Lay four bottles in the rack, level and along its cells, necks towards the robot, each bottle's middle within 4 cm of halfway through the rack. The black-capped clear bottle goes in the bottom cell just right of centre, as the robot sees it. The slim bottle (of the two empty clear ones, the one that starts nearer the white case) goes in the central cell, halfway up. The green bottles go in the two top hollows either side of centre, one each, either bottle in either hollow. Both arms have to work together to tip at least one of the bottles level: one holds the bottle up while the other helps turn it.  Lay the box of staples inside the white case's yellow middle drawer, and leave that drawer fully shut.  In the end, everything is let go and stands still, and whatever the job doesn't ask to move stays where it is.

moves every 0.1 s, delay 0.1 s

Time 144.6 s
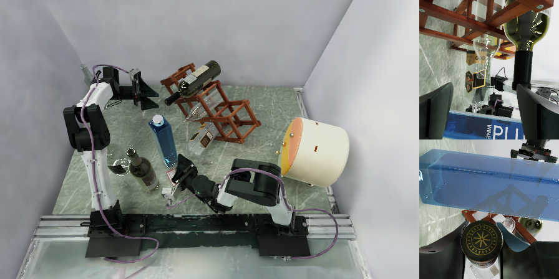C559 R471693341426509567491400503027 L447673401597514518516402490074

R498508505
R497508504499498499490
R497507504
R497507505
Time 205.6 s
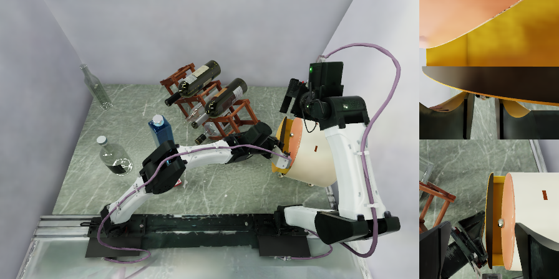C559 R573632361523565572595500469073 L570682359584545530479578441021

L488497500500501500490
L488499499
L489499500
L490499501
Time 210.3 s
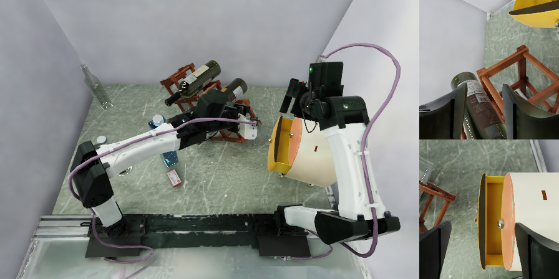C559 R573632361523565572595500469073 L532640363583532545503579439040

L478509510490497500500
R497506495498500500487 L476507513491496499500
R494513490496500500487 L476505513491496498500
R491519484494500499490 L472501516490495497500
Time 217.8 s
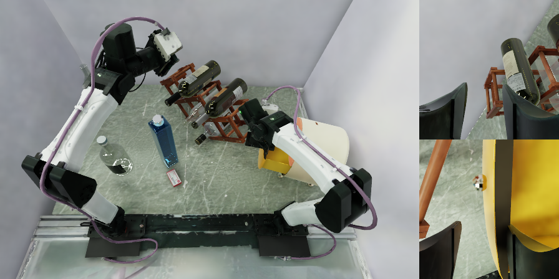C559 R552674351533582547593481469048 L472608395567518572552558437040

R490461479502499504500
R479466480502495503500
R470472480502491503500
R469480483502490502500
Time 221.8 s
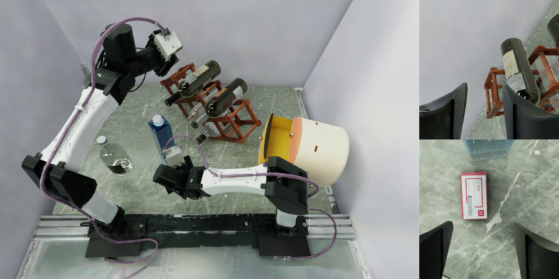C559 R472698325472572563589494546069 L472608395567518572552558437040

R491504495500497502500
R491503495500497502500
R491503495500497502500
R492503495500497501500
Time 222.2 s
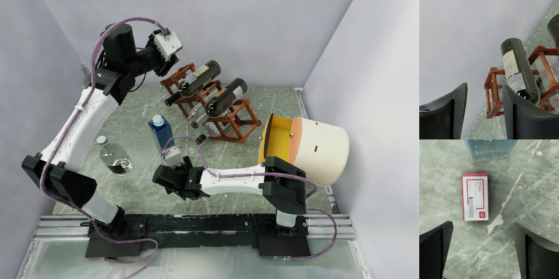C559 R471698325471572563588495547069 L472608395567518572552558437040

R494504495
R496503497
R498502498
hold
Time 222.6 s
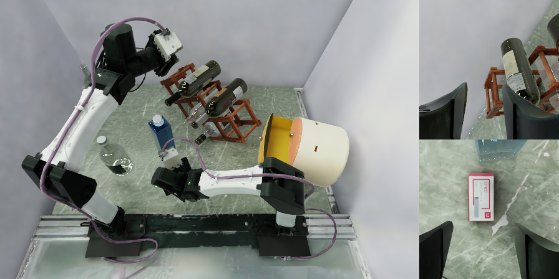C559 R470699324470572563587495548069 L472608395567518572552558437040

hold
hold
hold
hold
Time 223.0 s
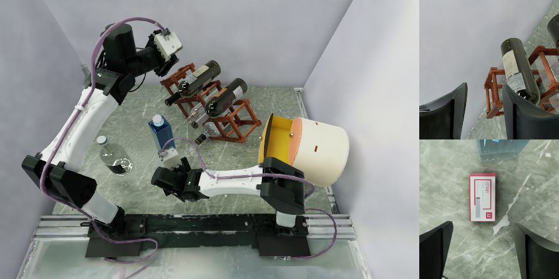C559 R470699324469572562587495549069 L472608395567518572552558437040

hold
R500509500
R499519499
R498527501
R496530503
R492527505
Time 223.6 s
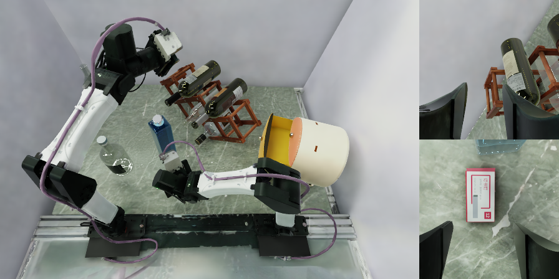C559 R471706323471573562587494549069 L472608395567518572552558437040

R490524507500501504500
R491514507501501504500
R494505507501501504500
R500505504
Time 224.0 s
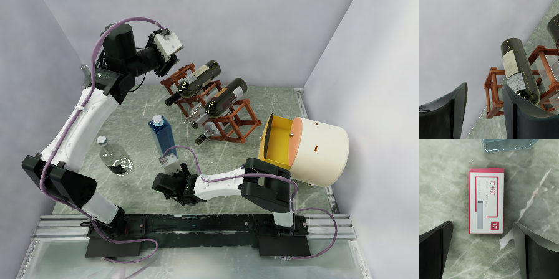C559 R468712324468572562587496549069 L472608395567518572552558437040

R503505504
R504505503
R504505503
R504505502499501498460
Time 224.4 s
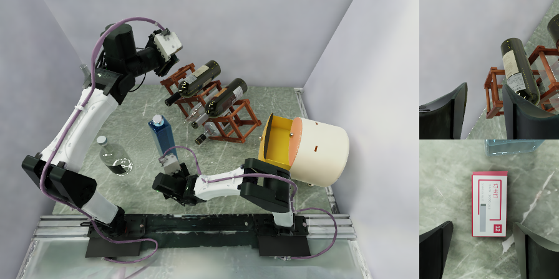C559 R467712324467571562587497549069 L472608395567518572552558437040

R504505501499501498460
R505505501499501497460
R505505501499501497480
R505505501499501497480
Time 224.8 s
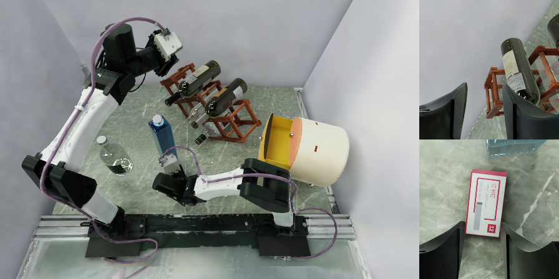C559 R467712324467571563587497549038 L472608395567518572552558437040

R505505501499501497480
R505492501
R505479501
R511465499499500497490
R515450498500499498490
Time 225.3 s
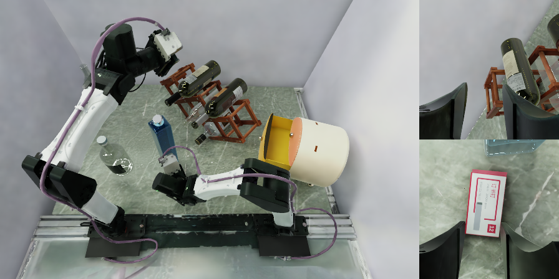C559 R468712324468572562587495550038 L472609395567518572552558437040

R526435501501496499490
R531424507502493501490
R542426517502490499490
R553437523502487495490
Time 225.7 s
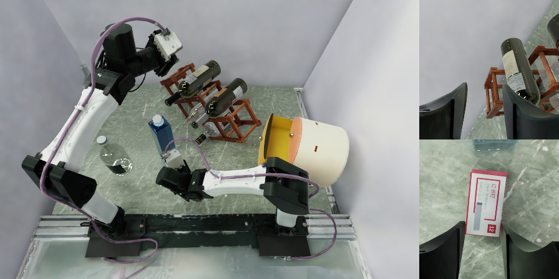C559 R475698324468573560584493553038 L472609395567518572552558437040

R554455522501486492490
R549466518500485491490
R543471514500485491490
R528478507500487494490
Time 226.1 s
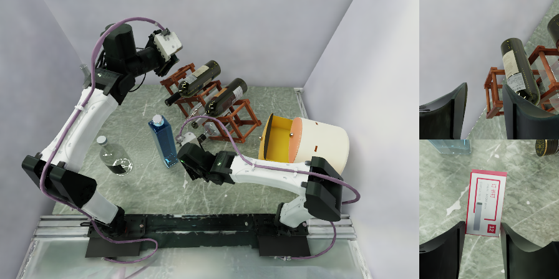C559 R490685333467575558579488561038 L472609395567518572552558437040

R529476507500488495490
R530474507500488496490
R537469511501487496490
R529470510502490498490
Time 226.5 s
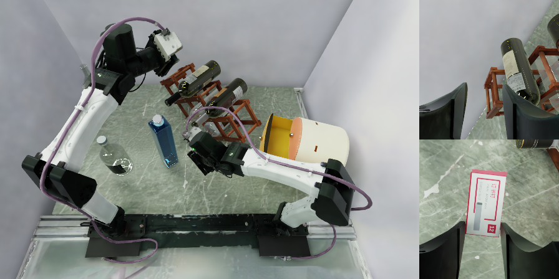C559 R499682336468579552571483569038 L472609395567518572552558437040

R528468506502490497490
R528468504502489496490
R534464507502488495490
R527463508503491499490
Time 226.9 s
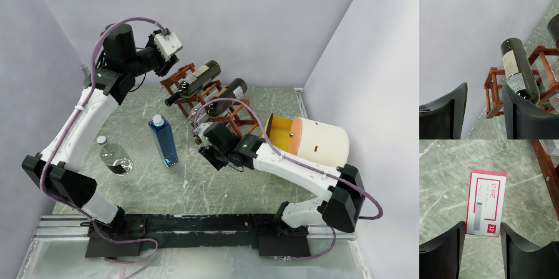C559 R510679339470582548564480574038 L472609395567518572552558437040

R527460505503491498490
R528460501503490496490
R534458501502490494490
R529463501503493497490
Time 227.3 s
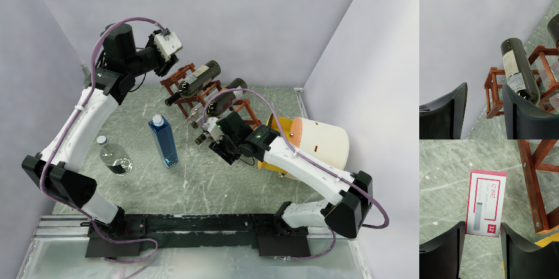C559 R519672341472585546557476579038 L472609395567518572552558437040

R531463499502493495490
R532465496502493493490
R538461497501493490490
R531467497502494493490
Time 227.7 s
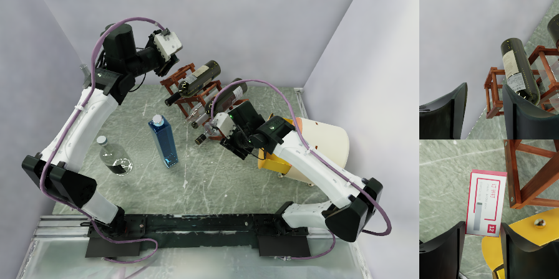C559 R528666342477587544551472581038 L472609395567518572552558437040

R534469496501495491490
R538472496499495488490
R543468498499496486490
R547469501499496484490
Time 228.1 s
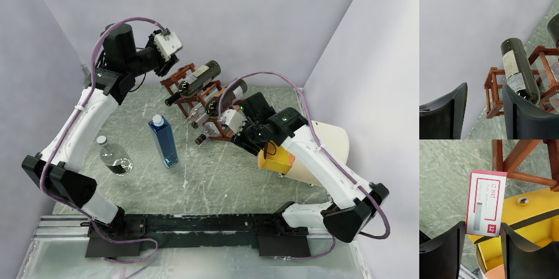C559 R538659343484590542544469584038 L472609395567518572552558437040

R550474500497496481490
R546478498497497482490
R546480499496497481490
R544482499496498481490
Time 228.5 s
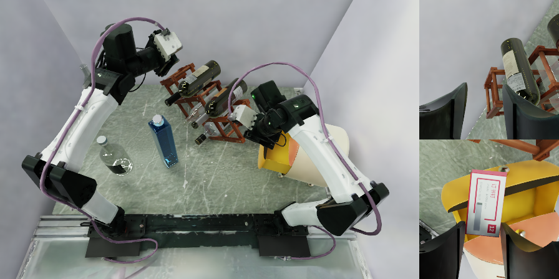C559 R550654345498593538537466586038 L472609395567518572552558437040

R538485499497498484490
R533490499498499486490
R528493498498499488490
R525495499499499489490
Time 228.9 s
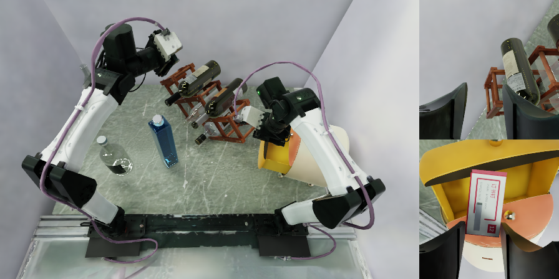C559 R560653346511594533531465589038 L472609395567518572552558437040

R520497499499500491490
R517500498499500493490
R514501497500500495490
R512502497500501496490
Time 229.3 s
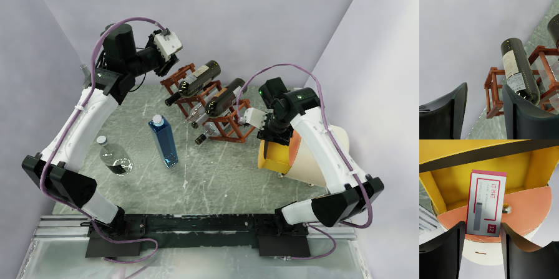C559 R564654346517594531527466590038 L472609395567518572552558437040

R511502499501501497490
R509500500503501497490
R509500501503501497490
R508497501504501498490
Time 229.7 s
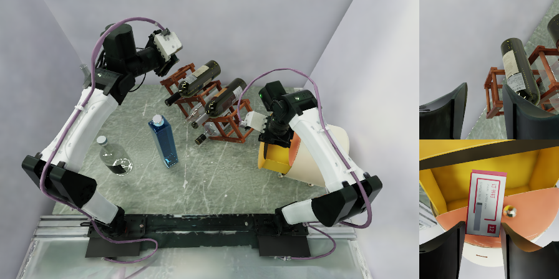C559 R566658346520594527526468591038 L472609395567518572552558437040

R507494501504501499490
R506492500505501499490
R505491499504501499490
R504491499504501499490
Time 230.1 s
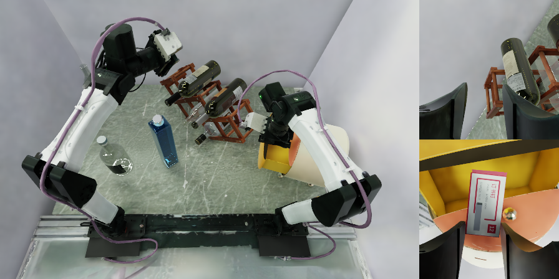C559 R567659346521594527525468591038 L472609395567518572552558437040

R504490499504501500490
R504491498504501500490
R503492499504501500490
R502494499
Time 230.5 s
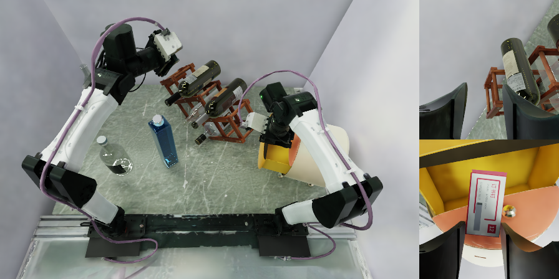C559 R568658346522593529525466590038 L472609395567518572552558437040

R501497501
hold
hold
hold
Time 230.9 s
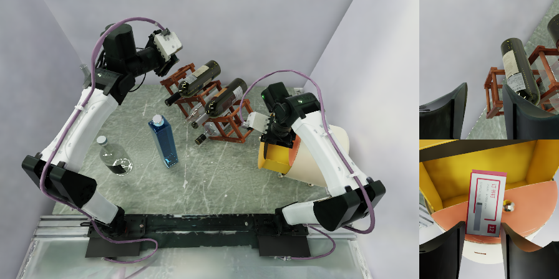C559 R569657345522593531526464590038 L472609395567518572552558437040

R500504503499498500490
R500507505499496499490
R500513506498495499490
R499519506498494498490
R499525504497495498490
R499527502498497499490
